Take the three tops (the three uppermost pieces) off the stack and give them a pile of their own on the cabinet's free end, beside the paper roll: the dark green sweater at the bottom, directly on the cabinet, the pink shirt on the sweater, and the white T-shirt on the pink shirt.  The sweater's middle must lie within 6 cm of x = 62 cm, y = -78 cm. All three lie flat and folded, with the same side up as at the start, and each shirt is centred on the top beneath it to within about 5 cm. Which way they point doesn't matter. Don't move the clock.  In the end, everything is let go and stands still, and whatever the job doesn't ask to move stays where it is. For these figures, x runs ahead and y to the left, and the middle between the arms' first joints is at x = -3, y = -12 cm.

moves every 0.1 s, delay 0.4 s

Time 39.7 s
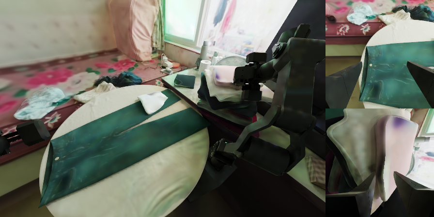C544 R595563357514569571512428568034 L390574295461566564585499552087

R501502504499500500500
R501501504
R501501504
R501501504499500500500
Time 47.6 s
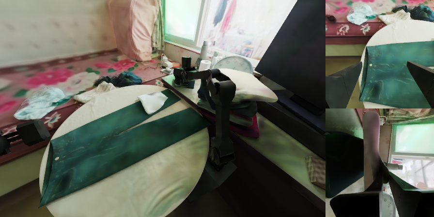C544 R549588451517527595503404527008 L390574295461566564585499552087

R500505501498500500493
R499514502493501501493
R499525502488502503493
R498535500484502504493
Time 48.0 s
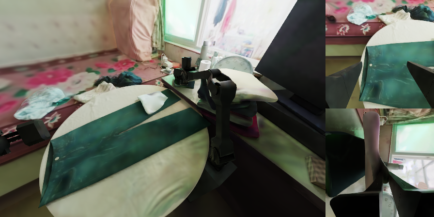C544 R549588451517527595503404527008 L390574295461566564585499552087

R499539498481503504493
R499539495481504504493
R500533492483505503493
R501527492486505502493
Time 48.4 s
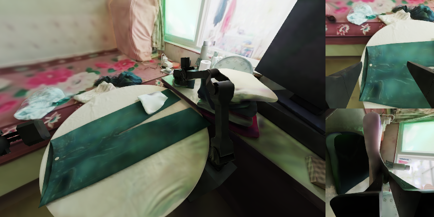C544 R549599451518543588507410543008 L390574295461566564585499552087

R501516494491503501493
R501507497496501501493
R501503499
R500502500
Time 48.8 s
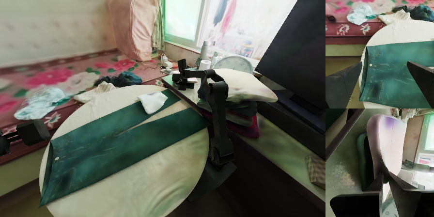C544 R548610448521561577513421559008 L390574295461566564585499552087

hold
R500502500
hold
hold
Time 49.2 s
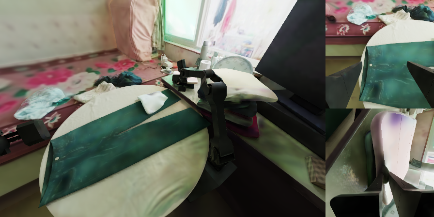C544 R549611447521563574515423562008 L390574295461566564585499552087

hold
R499499499500500500527
R499498497500500500527
R499494494500500500523
R498491491
R498493494
R500498498
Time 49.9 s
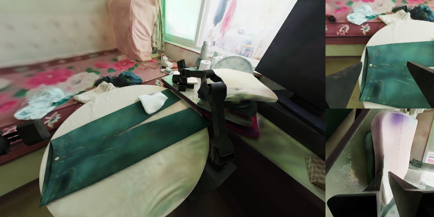C544 R549611447521564574515423562032 L390574295461566564585499552087

hold
hold
hold
hold
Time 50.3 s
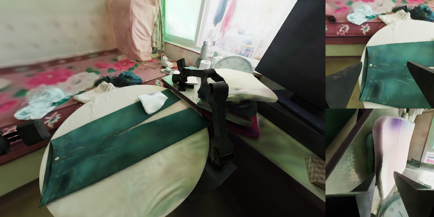C544 R548609445521564574514423562034 L390574295461566564585499552087

R496494496500499500500
R485480486500495500500
R473465471500490500500
R464453457501486501500
R463449447501484501500
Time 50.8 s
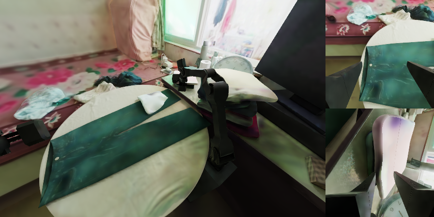C544 R548609445521564574514423562034 L390574295461566564585499552087

R467452442501484501500
R474459443500485500500
R481470452500488500500
R489483469500492500500
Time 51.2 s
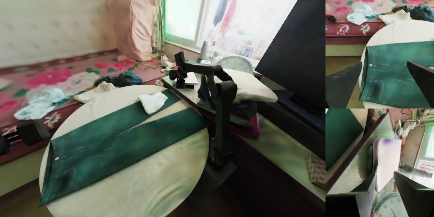C544 R535591430507563577505422563034 L390574295461566564585499552087

R496494487500497500500
R499500497
hold
hold
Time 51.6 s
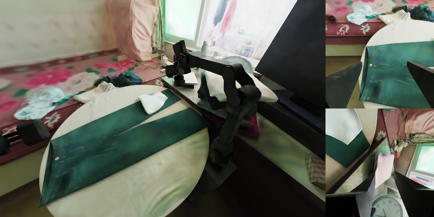C544 R526577411494562578494422562034 L390574295461566564585499552087

hold
hold
hold
hold
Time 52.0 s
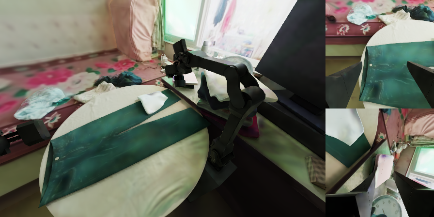C544 R526577411493563578494422562034 L390574295461566564585499552087

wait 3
R498504500500499500500
R490514498500496500500
R480529495499493500500
R472542490499490499500
R468551484499489499500
R467558478498487499500
R469559472498487499500
R473557467499487499500
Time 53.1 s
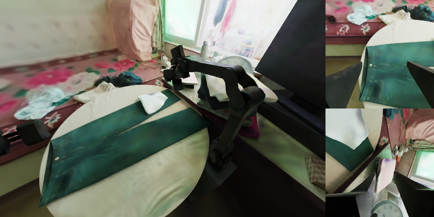C544 R519587409488563576489423562034 L390574295461566564585499552087

R480551465499488499500
R485543467499489500500
R490531474499491500500
R495519483500495500500
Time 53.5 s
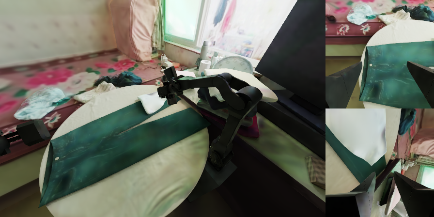C544 R506613396474565571475424560034 L390574295461566564585499552087

R498507493
R499501498
hold
hold
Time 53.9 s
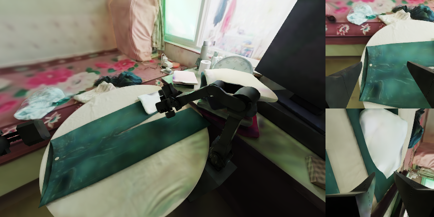C544 R502623387467566567469425558034 L390574295461566564585499552087

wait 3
R499505503499500499500
R497509505
R497509505498500499500
R497508504
R497507505
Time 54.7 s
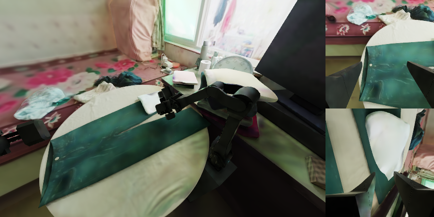C544 R502624387467566567469425558034 L390574295461566564585499552087

R497507504499500499500
R497506504
R497504504499500499500
R498504504
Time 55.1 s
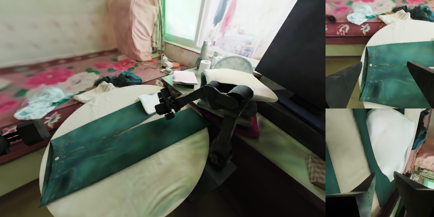C544 R501628389468568566468426560034 L390574295461566564585499552087

R497503504499501500500
R498503504
R498502504
R498503503499499499500
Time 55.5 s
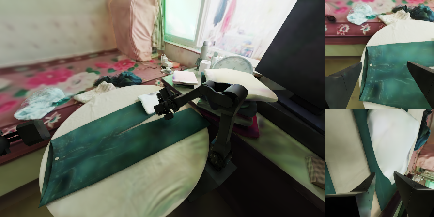C544 R500630391469569565467428561034 L390574295462566564585499552087

R498502504
R498501504
R498501504499500500500
R498501504
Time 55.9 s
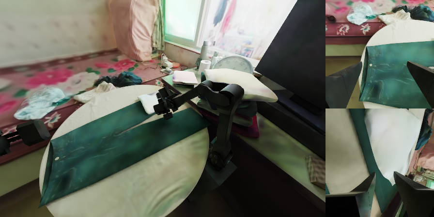C544 R499631392469570565468428562034 L390574295462566564585499552087

R498501504
R498502504
R498502504499500499500
R498501503
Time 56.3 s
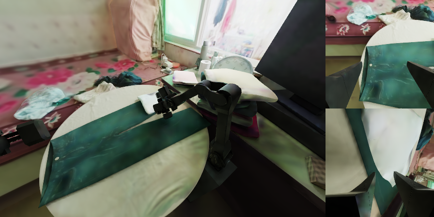C544 R499631394469570564467429563034 L390574295462566564585499552087

hold
hold
hold
hold
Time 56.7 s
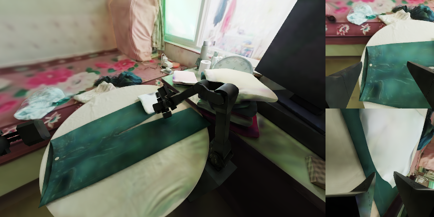C544 R498632395470571563467430563034 L390574295462566564585499552087

hold
hold
R501500500500501500466
R500500499500500500466
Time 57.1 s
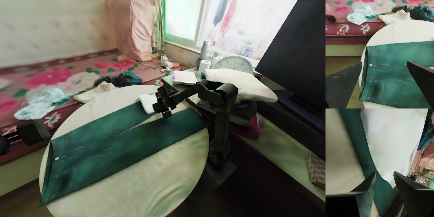C544 R498632395470571563467430563034 L390574295462566564585499552087

R500500500500500500478
R500501500500500500479
R500500500500500500479
R500500500500500500479
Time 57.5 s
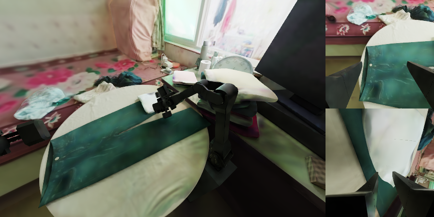C544 R498632395470571563467430563022 L390574295462566564585499552087

hold
hold
hold
hold
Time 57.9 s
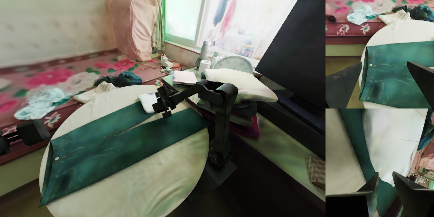C544 R498632395470571563467430563022 L390574295462566564585499552087

R501496497501500500514
R503491494502500501513
R504489493502500501512
R504489493502500502500
R504490492502500502500
R505492491502500501500
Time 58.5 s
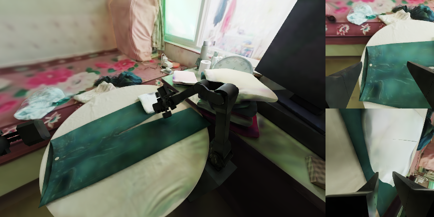C544 R498630394469570564467429562035 L390574295462566564585499552087

R505492490503500501500
R505491491
R503495495
R500498498
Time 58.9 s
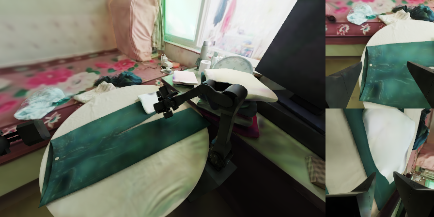C544 R500626391468568566469427560033 L390574295462566564585499552087

hold
hold
hold
hold
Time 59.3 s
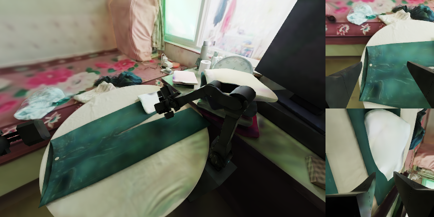C544 R501624389468567567469425559033 L390574295462566564585499552087

R498503502
R497505504499501500500
R496507504
R496506504499501499500
R496506504
R496504505499501499500
R497504504
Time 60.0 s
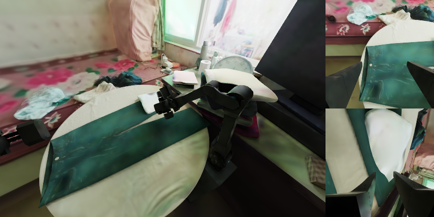C544 R500626390468567567470426560033 L390574295462566564585499552087

R497503504499501500500
R498504503
R498503503499501500500
R498501502
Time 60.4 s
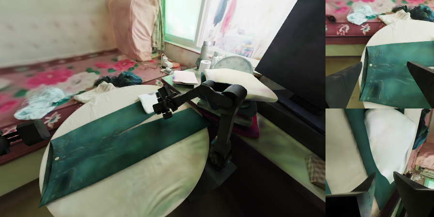C544 R498628391470568566469427561033 L390574295462566564585499552087

R498501503
R499502503499500499500
R498502504
R498501504
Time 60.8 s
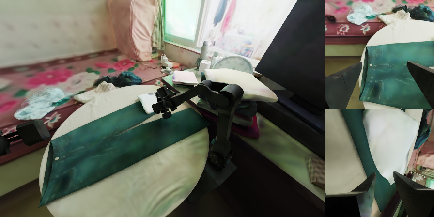C544 R498629392471569566470428562033 L390574295462566564585499552087

R497501504499500500500
R498502504
R498502504499501500500
R498501504
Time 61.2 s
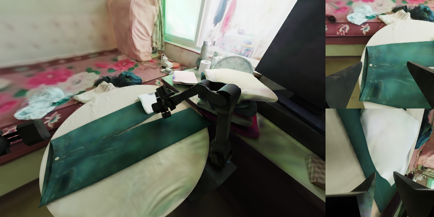C544 R497629394471570566470428563033 L390574295462566564585499552087

R498501502
hold
hold
hold
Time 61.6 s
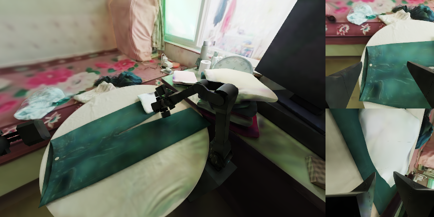C544 R496630395472570565470429564033 L390574295462566564585499552087

hold
R500501500499500499467
R501501500499500499467
R500500500500500500482
R499499500500500500492
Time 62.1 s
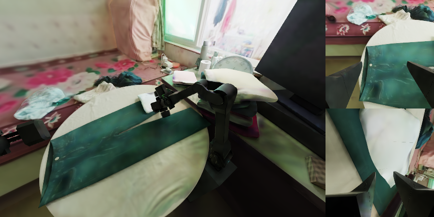C544 R496630396472571565470429564033 L390574295462566564585499552087

R500500500500500500492
R500499500500500500492
hold
hold
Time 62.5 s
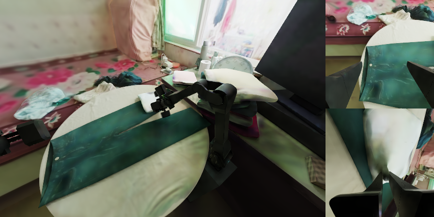C544 R496630395472571565469430564008 L390574295462566564585499552087

hold
hold
R497493504503499502492
R490473515510499505492
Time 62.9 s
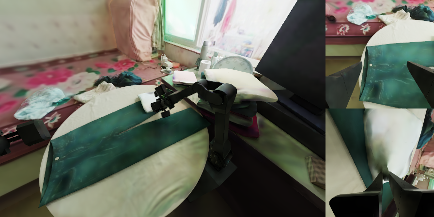C544 R496630395472571564469430564008 L390574295462566564585499552087

R481445528519498510492
R477418535528498514492
R480397534534498517492
R486387527536500517493
R494385517535501517493
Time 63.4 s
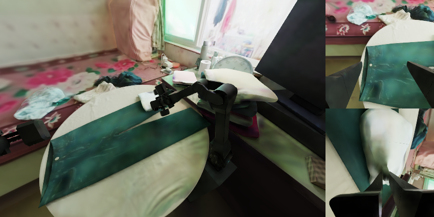C544 R491616403465556575475417551008 L390574295462566564585499552087

R502395507531502515493
R506416500525502512493
R506447498516502508493
R503478499507501503493
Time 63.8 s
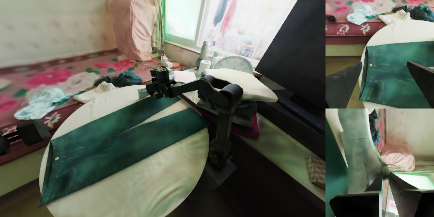C544 R486574414458507590496400506007 L390574295462566564585499552087

R501494500
R500497499
R500497499
R500498500
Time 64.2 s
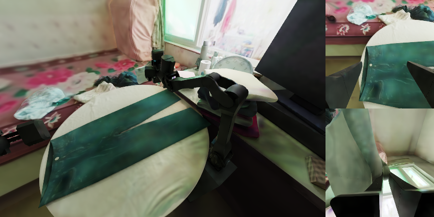C544 R488556414460486591504401487007 L390574295462566564585499552087

R501498500
hold
hold
R505500509500502500493
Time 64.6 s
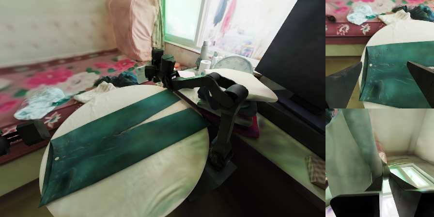C544 R488556414460486591504401487007 L390574295462566564585499552087

R521501532500509500493
R545504561500517500493
R569508582500524500493
R589512589500527500493
R600517583500528500493
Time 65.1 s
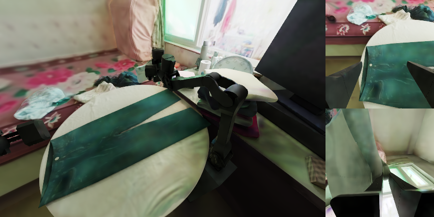C544 R490555418463485592504401486007 L390574295462566564585499552087

R601518569500526500493
R587517549500521500493
R557511528500513500493
R523505511500505500493
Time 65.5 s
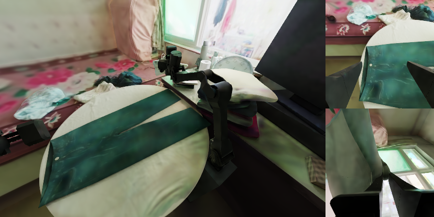C544 R525560452499486599499401486007 L390574295462566564585499552087

R503502502
R498502500
hold
hold
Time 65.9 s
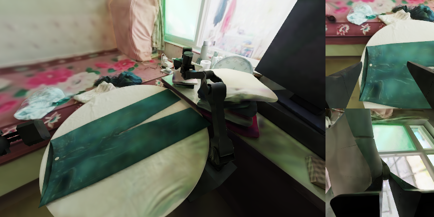C544 R551565465520485597496401486007 L390574295462566564585499552087

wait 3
R498502501498500500493
R499505502496500501493
R497511503494499502493
R496517505491499502493
R495521505488499503493
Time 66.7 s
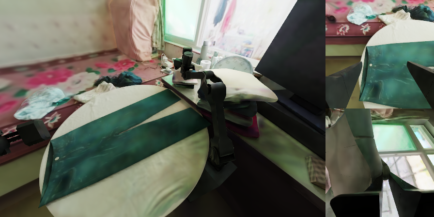C544 R550565465519486597495401487007 L390574295462566564585499552087

R495525504486499503493
R495528502484499504493
R495531500482500504493
R495531496481501504493
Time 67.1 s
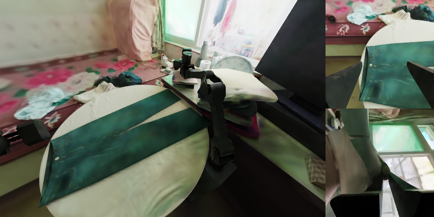C544 R549573466518501598499400501007 L390574295462566564585499552087

R497532493481501504493
R498531490481502505493
R498531486481503504493
R499528484482503503493
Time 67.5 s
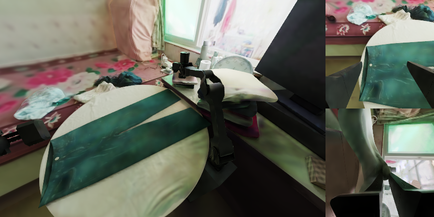C544 R547584466518523596503403523007 L390574295462566564585499552087

R500524483483503503493
R501520482485503502493
R502517482487503502493
R502514485489503501493
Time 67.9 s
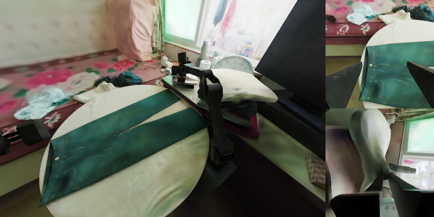C544 R546597459519550584511414549007 L390574295462566564585499552087

R501509488492503501493
R501506493495502501493
R501504497
hold
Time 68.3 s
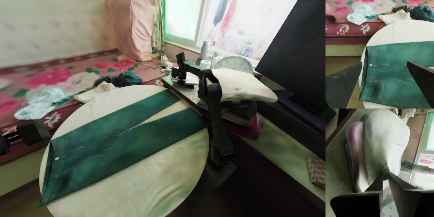C544 R547603453521563575515423562007 L390574295462566564585499552087

hold
hold
hold
R499499499500500500527
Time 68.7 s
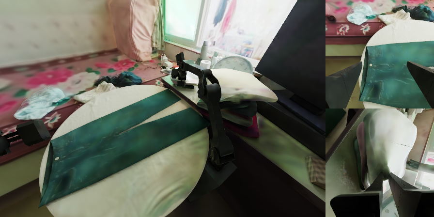C544 R547604451522566572516425565007 L390574295462566564585499552087

R500497497500500500527
R498494494500500500523
R498491492
R498493494
R499497497
hold
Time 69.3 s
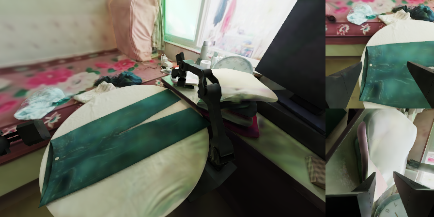C544 R547603450522567571516425565034 L390574295462566564585499552087

hold
hold
R496486491500499500500
R490458469498497500500
